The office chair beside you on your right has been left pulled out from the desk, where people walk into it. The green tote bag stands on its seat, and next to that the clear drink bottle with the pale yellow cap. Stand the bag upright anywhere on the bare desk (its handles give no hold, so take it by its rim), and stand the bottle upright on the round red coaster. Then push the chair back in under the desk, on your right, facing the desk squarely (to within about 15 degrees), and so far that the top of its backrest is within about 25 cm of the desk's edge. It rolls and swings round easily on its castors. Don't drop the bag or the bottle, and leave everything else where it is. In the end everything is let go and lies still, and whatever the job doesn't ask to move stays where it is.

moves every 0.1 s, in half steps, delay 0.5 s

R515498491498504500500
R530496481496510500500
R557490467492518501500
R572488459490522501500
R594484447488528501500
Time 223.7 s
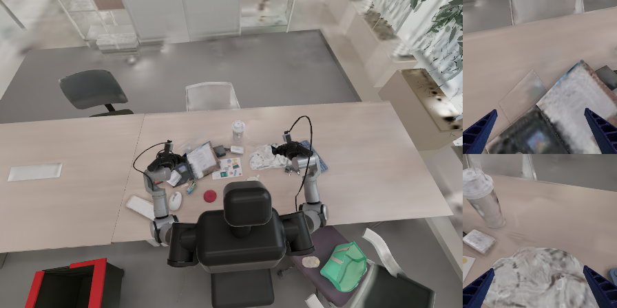C562 R570784422470557577593501536103e599765309 L413786407513557581599501483103e414771293

R607482436484532500500
R615480433484536500500
R615478433484536500500
R614482427484536500500
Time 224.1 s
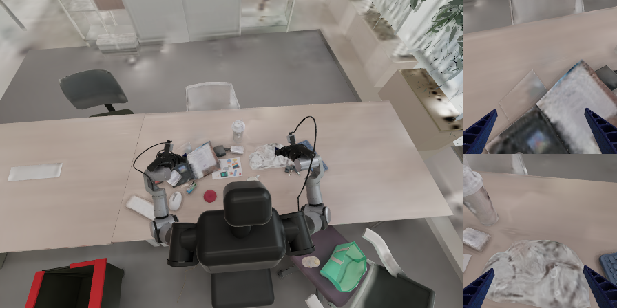C562 R578783417476560576596504527103e602764306 L413786407513557581599501483103e414771293

R612480425484536500500
R607484418484536502500
R603484414484538502500e543456454
R596488405484538502500e544452442
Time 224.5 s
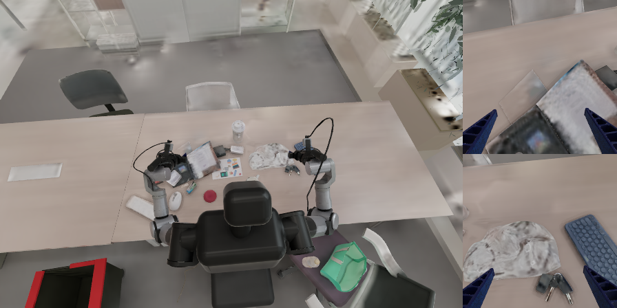C562 R600780404494569573600506503103e608761300 L413786407513557581599501483103e414771293

R592488399484536502500
R583492392485538505500
R579492389485540505500e520466436
R568496382487538507500e517462425
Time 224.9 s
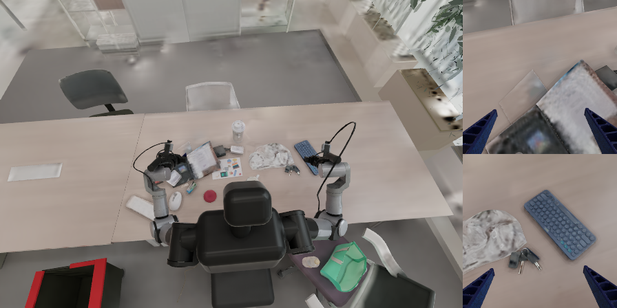C562 R622777388510577563597507476103e614756294 L413786407513557581599501483103e414771293

R562498378487536505500
R551502372487536507500
R541502371489536507500e492480423
R533504369491536507500e487474408
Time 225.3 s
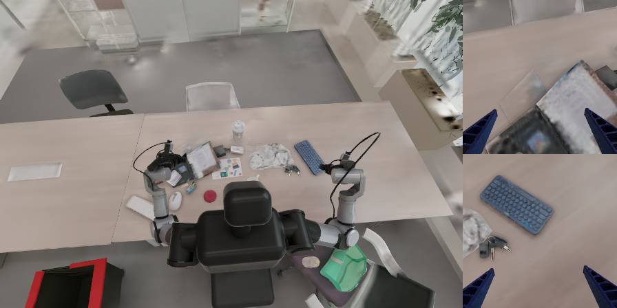C562 R640775367523584549586506450103e620749283 L413786407513557581599501483103e414771293

R529506364491534507500
R518510363493534507500
R511510364493534507500e461478408
R505510364493530507500e455476409
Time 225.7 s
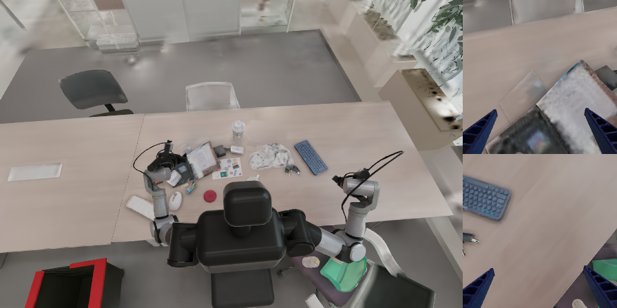C562 R652775342530589534570504428103e621745269 L413786407513557581599501483103e414771293

R503510364495530508500
R499510363495530508500
R499510365495532508500e441472428
R500510373495530508500e444458432
